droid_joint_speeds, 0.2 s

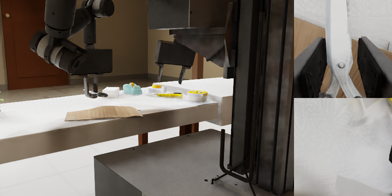R joints 140 -92 26 101 35 -113 -84, 360 -158 96, 26 4 -97, -32 -94 -12, 86. L joints -124 -92 148 -98 -28 114 -65, 385 193 73, 3 0 -100, -3 -100 0, 25. Camera -644 644 265, 81 -55 -19, -56 -83 0

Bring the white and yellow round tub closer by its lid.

[-0.05, 0.05, 0.11, 0.03, 0.03, -0.08, 0.10, 0.00, 0.03, 0.07, 0.01, -0.10, -0.01, 0.01, 0.10, 0.79]
